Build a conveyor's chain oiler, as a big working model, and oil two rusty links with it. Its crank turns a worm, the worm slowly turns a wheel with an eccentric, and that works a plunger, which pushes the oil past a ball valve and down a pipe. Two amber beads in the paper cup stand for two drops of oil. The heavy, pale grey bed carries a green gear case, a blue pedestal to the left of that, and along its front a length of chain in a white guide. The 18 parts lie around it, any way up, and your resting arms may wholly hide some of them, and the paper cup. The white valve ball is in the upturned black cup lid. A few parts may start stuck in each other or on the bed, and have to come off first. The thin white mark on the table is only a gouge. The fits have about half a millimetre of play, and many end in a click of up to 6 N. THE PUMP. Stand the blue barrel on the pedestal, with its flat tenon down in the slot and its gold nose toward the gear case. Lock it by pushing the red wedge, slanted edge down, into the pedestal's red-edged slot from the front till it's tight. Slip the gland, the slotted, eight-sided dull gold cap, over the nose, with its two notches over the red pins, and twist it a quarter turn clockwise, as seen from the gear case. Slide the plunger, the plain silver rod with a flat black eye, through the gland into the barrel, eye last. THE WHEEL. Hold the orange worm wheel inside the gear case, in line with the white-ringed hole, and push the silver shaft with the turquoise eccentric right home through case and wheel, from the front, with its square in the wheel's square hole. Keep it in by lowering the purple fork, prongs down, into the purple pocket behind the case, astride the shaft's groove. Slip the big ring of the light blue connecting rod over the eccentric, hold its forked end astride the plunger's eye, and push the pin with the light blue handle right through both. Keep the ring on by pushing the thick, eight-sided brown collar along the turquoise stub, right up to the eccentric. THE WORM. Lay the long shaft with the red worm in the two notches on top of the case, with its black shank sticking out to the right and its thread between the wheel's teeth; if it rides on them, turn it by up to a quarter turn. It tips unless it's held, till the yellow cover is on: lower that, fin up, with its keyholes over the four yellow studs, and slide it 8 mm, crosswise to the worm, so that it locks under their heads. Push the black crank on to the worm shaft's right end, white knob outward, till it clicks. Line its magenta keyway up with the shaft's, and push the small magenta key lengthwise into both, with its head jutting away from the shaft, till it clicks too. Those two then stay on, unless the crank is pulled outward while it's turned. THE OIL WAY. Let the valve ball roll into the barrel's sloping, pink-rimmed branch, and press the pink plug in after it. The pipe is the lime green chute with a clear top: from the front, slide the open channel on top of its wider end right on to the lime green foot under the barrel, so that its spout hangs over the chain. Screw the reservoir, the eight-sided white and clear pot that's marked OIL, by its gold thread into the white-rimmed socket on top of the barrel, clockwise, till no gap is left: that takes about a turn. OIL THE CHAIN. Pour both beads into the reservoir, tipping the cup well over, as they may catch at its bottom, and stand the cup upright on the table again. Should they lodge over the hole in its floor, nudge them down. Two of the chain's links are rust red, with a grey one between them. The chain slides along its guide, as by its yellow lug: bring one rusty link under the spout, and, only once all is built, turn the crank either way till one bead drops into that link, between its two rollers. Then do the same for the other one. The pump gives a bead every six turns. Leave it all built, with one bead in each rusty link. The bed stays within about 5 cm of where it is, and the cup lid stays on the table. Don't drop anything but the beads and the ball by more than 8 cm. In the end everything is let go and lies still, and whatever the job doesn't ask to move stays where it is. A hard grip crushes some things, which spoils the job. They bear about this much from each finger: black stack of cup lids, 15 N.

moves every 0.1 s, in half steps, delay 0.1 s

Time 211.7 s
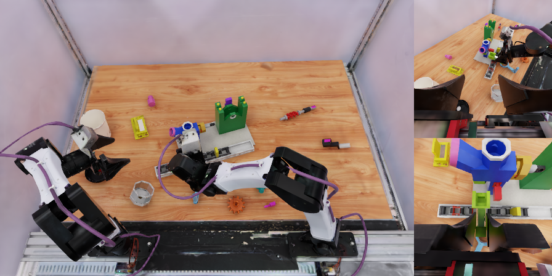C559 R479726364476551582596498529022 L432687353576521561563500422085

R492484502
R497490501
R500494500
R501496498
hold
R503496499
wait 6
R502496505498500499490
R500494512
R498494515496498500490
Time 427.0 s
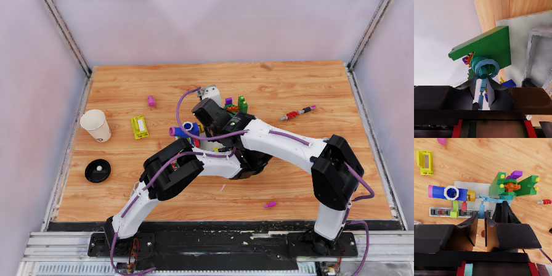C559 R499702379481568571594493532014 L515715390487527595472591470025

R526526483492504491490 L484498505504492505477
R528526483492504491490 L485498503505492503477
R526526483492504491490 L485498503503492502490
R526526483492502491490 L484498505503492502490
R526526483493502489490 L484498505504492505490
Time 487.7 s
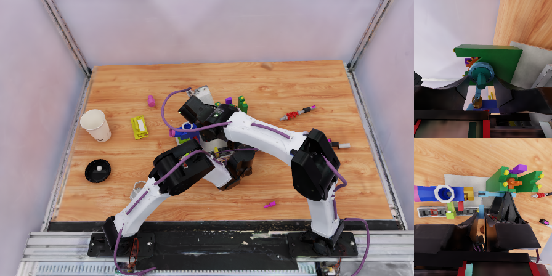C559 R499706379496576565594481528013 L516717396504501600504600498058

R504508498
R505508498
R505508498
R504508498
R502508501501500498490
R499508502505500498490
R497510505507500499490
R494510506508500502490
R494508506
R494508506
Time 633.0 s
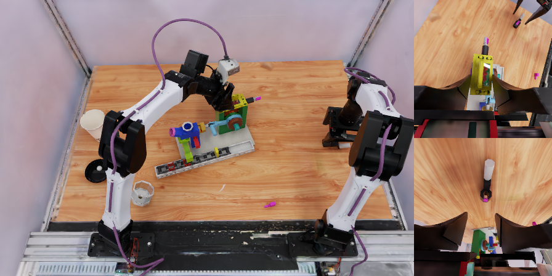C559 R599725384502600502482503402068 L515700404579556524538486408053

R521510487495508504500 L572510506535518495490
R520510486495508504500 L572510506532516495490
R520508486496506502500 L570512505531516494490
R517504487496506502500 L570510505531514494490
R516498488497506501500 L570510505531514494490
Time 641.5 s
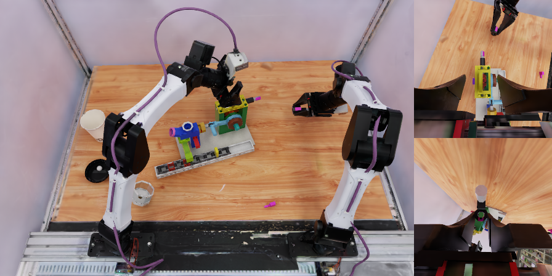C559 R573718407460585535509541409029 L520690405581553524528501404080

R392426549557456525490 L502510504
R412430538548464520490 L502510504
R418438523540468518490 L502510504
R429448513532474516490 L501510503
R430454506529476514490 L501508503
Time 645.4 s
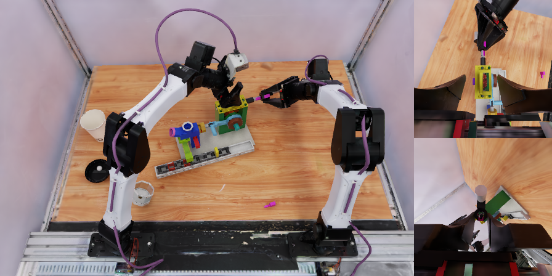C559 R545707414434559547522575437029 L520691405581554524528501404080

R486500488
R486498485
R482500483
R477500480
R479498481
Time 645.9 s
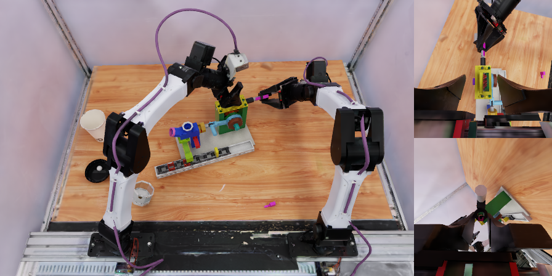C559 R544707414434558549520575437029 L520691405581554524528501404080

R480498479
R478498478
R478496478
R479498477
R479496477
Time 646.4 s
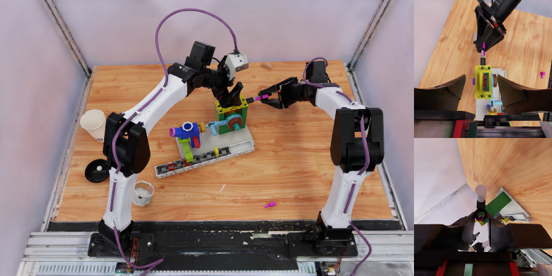C559 R544707415435558549520575437029 L520691405581554524528501404080

R481496478
R480498479496494502490
R480498479495492504490
R479500481497492505490
R480500482497492505490
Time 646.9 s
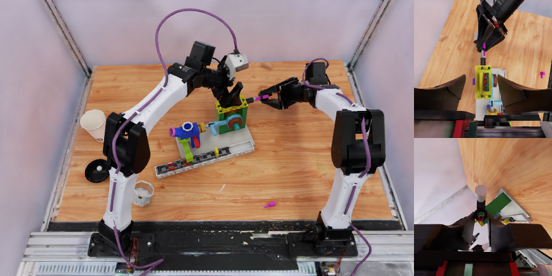C559 R544707414438559552520576438029 L520691405581554524528501404080

R480500482497492505490
R480500482495490504490
R480500482495490504490
R480500482494490506490
R480500482494490506490
R480500482494490506490
R480500482494490506490
R487500483495490504490
R492500486495490504490
R498500487495492504490
R503500490495492504490
R507500492494492503490
R513500493494492503490
R512498491494492503490
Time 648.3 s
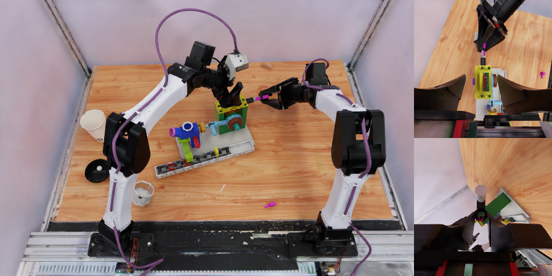C559 R544707414438558552520576438029 L520691405581554524528501404080

R512496491495492504490
R510496494497492505490
R510496494500492504490
R509494496500492504490
R511494497500494504490
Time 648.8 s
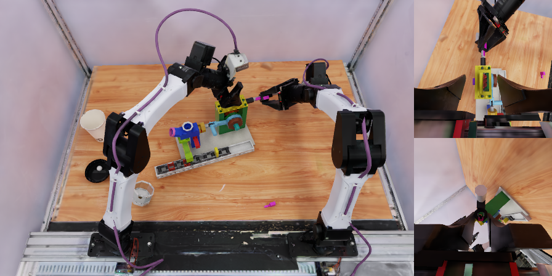C559 R544707413437560550520575437029 L520691405581554524528501404080

R508494498500494504490
R509494500500494504490
R507494504
R507498508
R506504510
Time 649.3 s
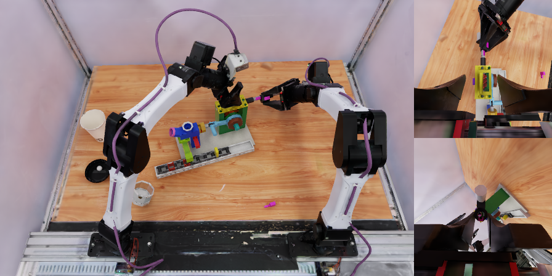C559 R545706412434559547521575437029 L520691405581554524528501404080

R506506510
R506504510
R506502510
R506502510
R504500509
R502500508
R502500508
R501502507
R501502507
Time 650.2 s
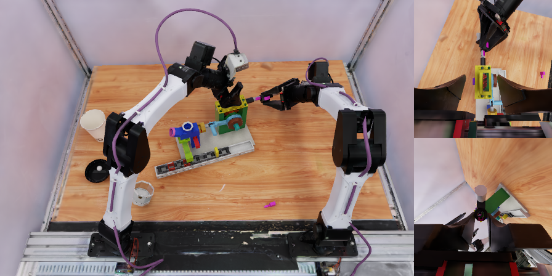C559 R545706412433558547521575437029 L520691405581554524528501404080

R501502507
R501502507
R501502507
R501502507
R502504505
R502504504
R502506504
R508506502
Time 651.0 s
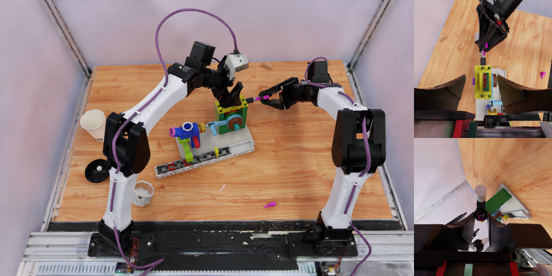C559 R544706412433557547520576438029 L520691405581554524528501404080

R508506502
R508506502
R508506502
R508506502
R506506501
R506504501
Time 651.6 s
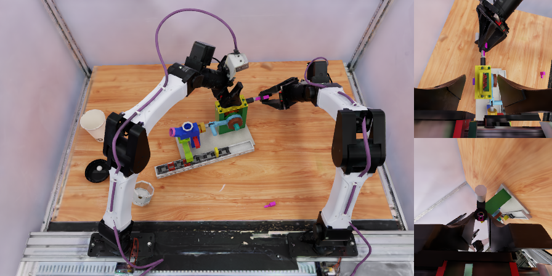C559 R544706413433557548520576438029 L520691405581554524528501404080

R504504500
R504502498
R503502499
hold
R499502497
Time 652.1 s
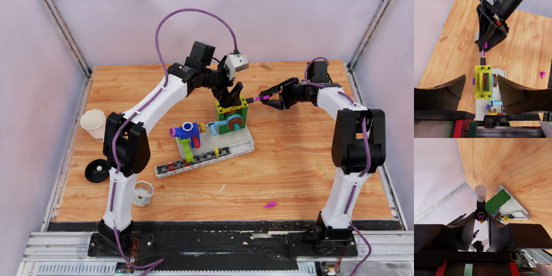C559 R544706413434558548521575437029 L520691405581554524528501404080

R496502495497498501490
R491502495
R488502493495498502490
R483500490496496502490
R476500486495494504490
R469498485495494504490
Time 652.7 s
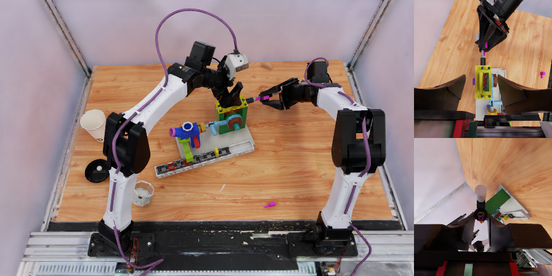C559 R544707413434558548520575437029 L520691405581554524528501404080

R462498481495492504490
R455498477497490505490
R449498473497488505490
R444498469497486505490
R438498463497486505490
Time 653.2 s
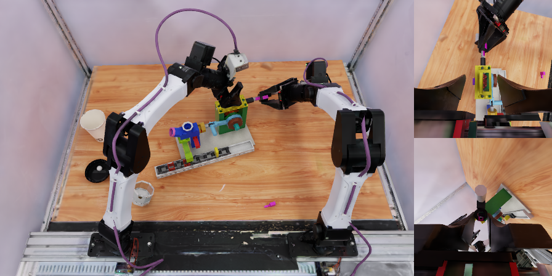C559 R543706413434558548519574436029 L520691405581554524528501404080

R423496454495480509490
R411494445494476510490
R410494444494476510490
R410494444494476510490
R411494445496476511490
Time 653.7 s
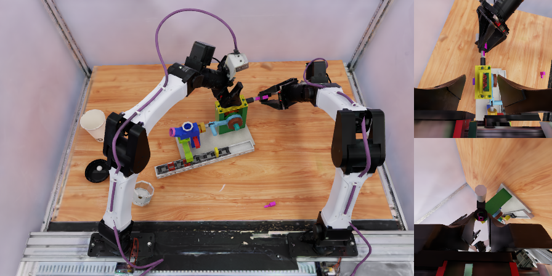C559 R543706413434558548518574435029 L520691405581554524528501404080

R421496453498478508490
R430498461499482506490
R473500478499494502490
R486502480499496502490
R490502485500496500490
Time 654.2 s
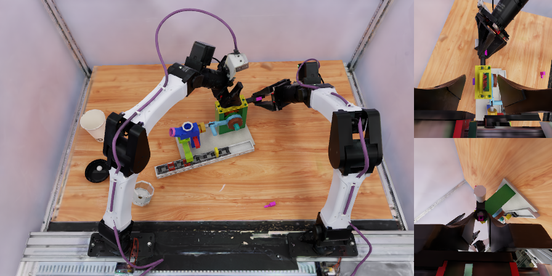C559 R537706411432558545520574435029 L520691405581554524528501404080

R495504488501498498490
R499506490501500498490
R503506495502502497490
R505506496
R505506496
R505506496
R505506496
R505506496
R505506496
R503504495
R503504495
R503504495
R502504497
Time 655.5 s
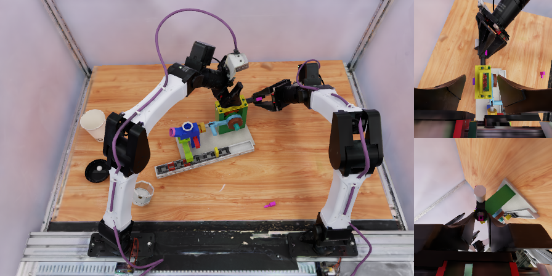C559 R537706411432557546520575437029 L520691405581554524528501404080

R502504497
R500504496
R500504496
R500504496
R500504496
R500504496
R500504496498500499514
R500504496498500499513
R500504496498500499513
R498496499
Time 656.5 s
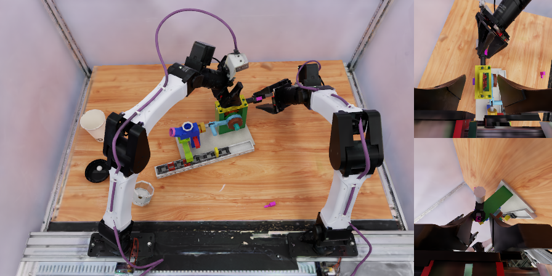C559 R538707410434559547521574435041 L520691405581554524528501404080

R497494501
R497494501
R497494501
R497486489
R497478480
R496466463
R493456452
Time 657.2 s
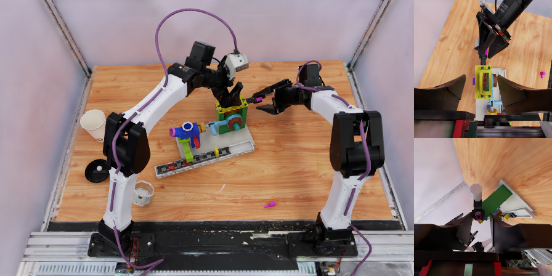C559 R538706409435560547521574436041 L520691405581554524528501404080

R491464463
R492472482
R491482500
R491490504
R490490506
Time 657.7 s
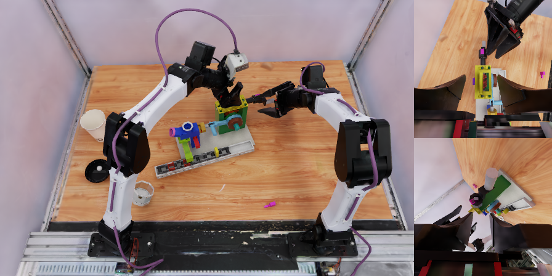C559 R539703403435561546521572434042 L520691405581554524528501404080

R492490507
R492490507
R493490508
R496490507
R496490507
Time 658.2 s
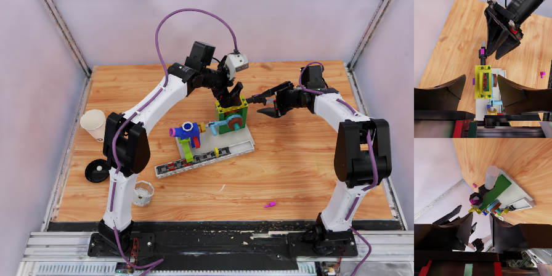C559 R538702403435560546522573435042 L520691405581554524528501404080

R497494505
R498494503
R499496502
hold
hold
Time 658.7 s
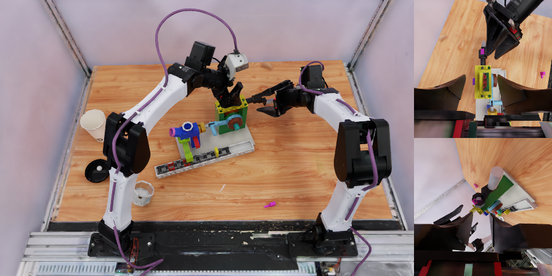C559 R538702404434559547521574436042 L520691405581554524528501404080

R524488495496496502500 L475482495503496502500
R547480490496492502500 L452464491505494503500
R570474486495488504500 L430446486509490505500
R567476492497490501500 L437440494512490502500
R563502506496482507500 L447442496518484505500
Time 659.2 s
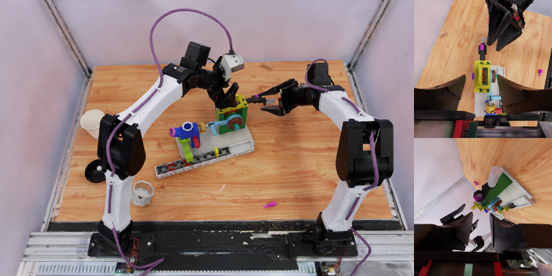C559 R543699403432558545521574436042 L515688404580555526531501405080

R555534517492474514500 L463460497523480508500
R551552524490470517500 L470478499522476510500
R552568525490474522500 L483476509526472508470
R547566522493476524500 L497466514530470503470
R538556522500476525500 L504462518531468502477
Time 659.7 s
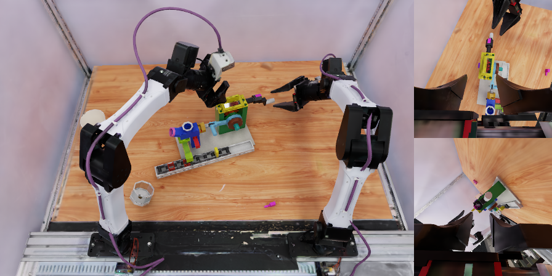C559 R554706410422553535521573435042 L507682402572555542542513410052

R525534512503482520500 L524470498531466494500
R517516498501488514500 L545476482531464490500
R509496489500492509500 L545480477525470489500
R507488492501494507500 L553482475520478486500
R509490496 L549484477516484484500
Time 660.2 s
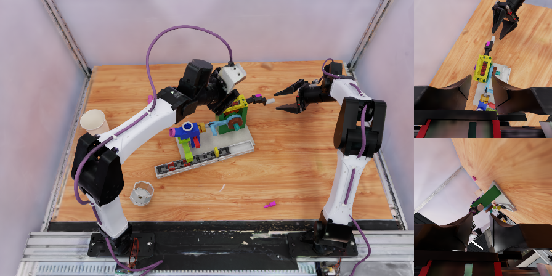C559 R556712412417547530520575437042 L513683395566550555552523418051

R509496496 L551498467512488484500
R509502496 L541498473510490487500
R508506498 L548496463508496486500
R504506498 L548496460505498487500
L551504451503500486500
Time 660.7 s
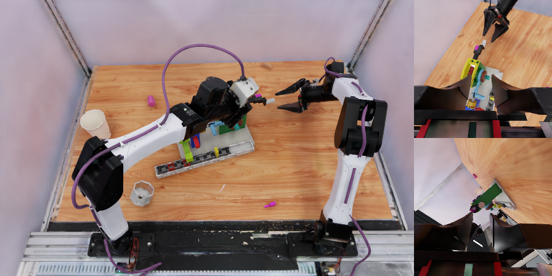C559 R557711412415545528519575437042 L522688386567546558555522419051

L544500458502500488500
L542504455502502488500
L540506454500504488500
L546514443500506488500
L541506452500504488500
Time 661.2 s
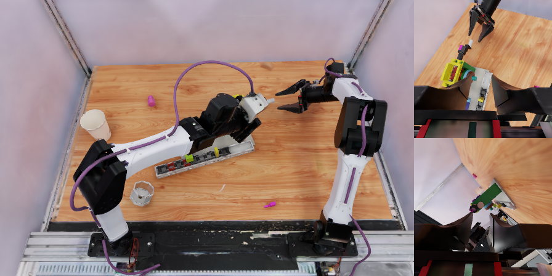C559 R557711411415545528519575437042 L529693376571546554551519416051

L540506449499506490500
L538508448499506490500
L542516439499508490500
L536514449498506492500
L535514446498506492500
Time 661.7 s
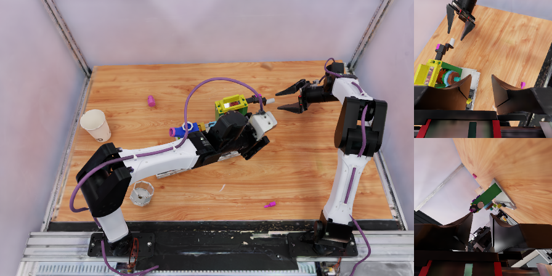C559 R557711411415545528519575437042 L535699363575548546545515412051

L535514446496506491500
L535526435495508493500
L531522444497506494500
L530522443497506494500
L529526445495506493500
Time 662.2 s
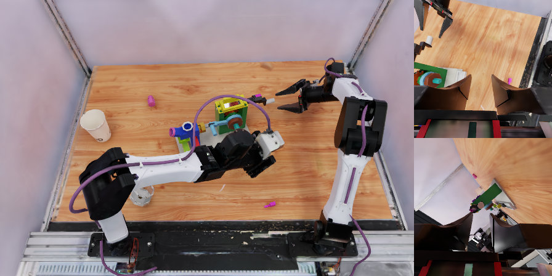C559 R557711412415545528519575437042 L540704351579549538538511408051

L530538434494508494500
L526532446496506495500
L526538446496506495500
L524546445495506497500
L524558438492508498500
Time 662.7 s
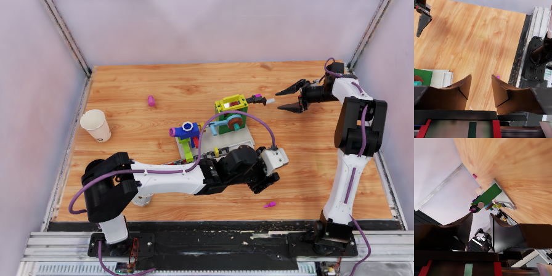C559 R557711412415545528519575437042 L543709339582548531532507405051

L522556446494506499500
L521554459494504499500
L520548472
L522544478498502496500
L519544479
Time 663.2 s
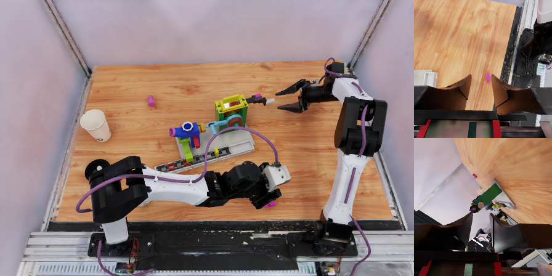C559 R557711412415545528519575437042 L545717330583550524526503404051

L517540482
L515532486499500497500
L514528487
L513528489
L511532488498500499500
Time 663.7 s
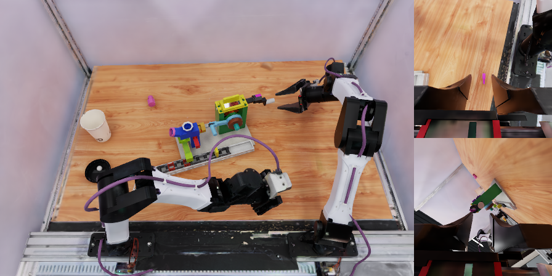C559 R557711412415545528519575437042 L547721326584549522524502403051

L511534488
L508530493
L507524495
L507518495
L506518497
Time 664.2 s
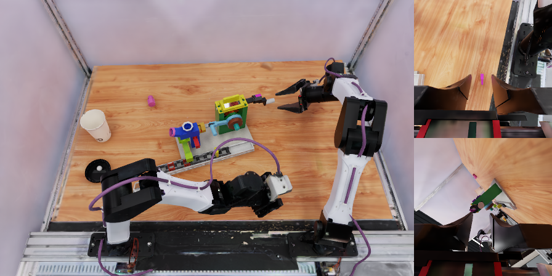C559 R557711412415545528519575437042 L548723325584549522524501403051

L506518497
L505520496
L505518496
L501512498
hold
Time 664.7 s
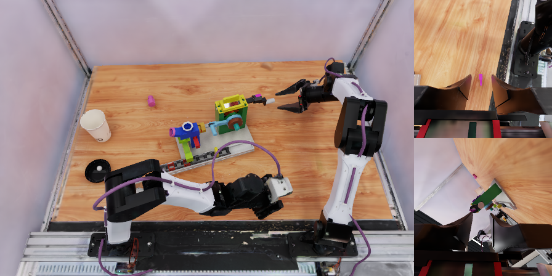C559 R557711412415545528519575437042 L548726324584550521524501403051

L501496503
L501496503
hold
hold
hold
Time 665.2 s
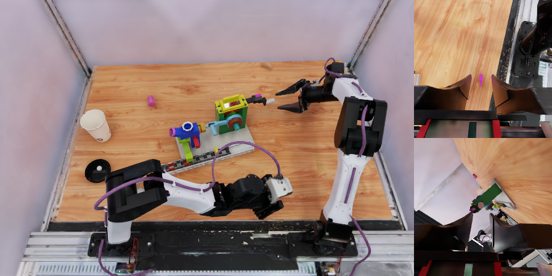C559 R557711412415545528519575437042 L548726325584549522525501403051

R494504503501500498493 L509514505499500502478
R486506504501500498493 L515524511497500501478
R483510506501502498494 L520532514497500501483
R484510505 L522522515
R476516502 L525502512499500493500
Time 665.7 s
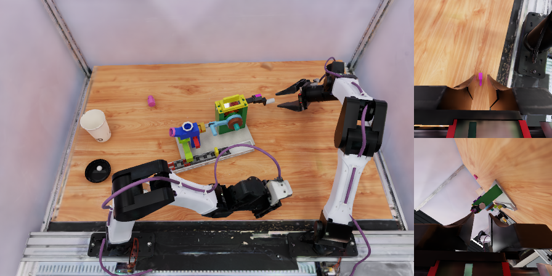C559 R557711413416545530519576438035 L548732325582553521525501403029

R473520499 L528486511501500489500
R471522498 L527482513501500489500
R471524498 L525488512500500491500
R473524499 L521492512500500491500
R473526499 L522494510500500491500
